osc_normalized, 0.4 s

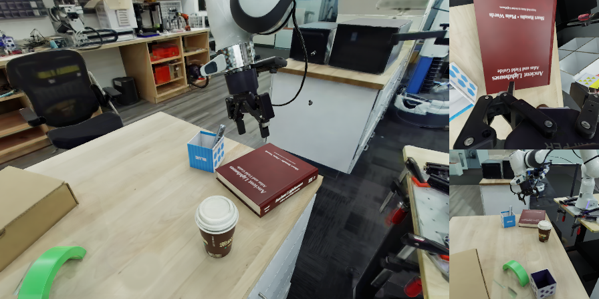R 559 129 172, -32 11 -94, -85 40 34, 88. Camera 377 606 472, 41 -72 -56, -88 -48 -2

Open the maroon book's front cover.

[0.028, -0.322, -0.182, 0.047, 0.099, -0.011, -1.00]
